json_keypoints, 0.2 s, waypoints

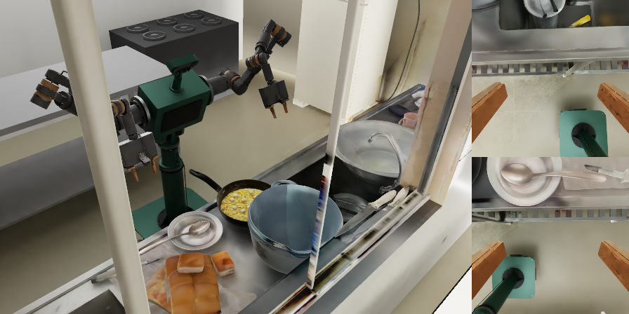R 540 -430 228, 35 1 -94, 1 -100 0, 72. L 521 338 214, 48 0 -88, -1 -100 -1, 72. Base. Head 0 35. Camera 1740 -1012 1188, -62 54 -56, 66 75 0
{"right": {"points": [498.6, -431.0, 340.2, 540.0, -384.4, 227.8, 540.6, -476.3, 227.5]}, "left": {"points": [463.4, 337.2, 319.7, 520.7, 292.0, 214.0, 521.4, 383.7, 214.9]}, "base": [0.0, 0.0, 0.000], "head": [0.000, 0.603]}

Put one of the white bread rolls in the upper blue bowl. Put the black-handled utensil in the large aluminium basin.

{"right": {"points": [498.5, -431.0, 340.2, 539.9, -384.7, 227.9, 540.6, -476.0, 227.6]}, "left": {"points": [463.3, 337.2, 319.8, 520.7, 292.0, 214.1, 521.4, 383.7, 215.1]}, "base": [9.2, -2.0, 0.001], "head": [0.000, 0.602]}
